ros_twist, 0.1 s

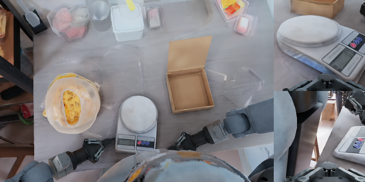R 108 -73 6, -23 91 -36, 97 24 0, 0. L 190 111 9, 32 -80 -50, -93 -38 0, 0. Camera 107 31 929, 28 -4 -96, -14 -99 0

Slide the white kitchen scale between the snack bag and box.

right_twist: {linear: {x: 0.002, y: 0.013, z: 0.000}, angular: {x: 0.00, y: 0.00, z: 0.00}}
right_gripper: {position: 0.000}
left_twist: {linear: {x: -0.034, y: -0.062, z: 0.000}, angular: {x: 0.00, y: 0.00, z: 0.00}}
left_gripper: {position: 0.000}
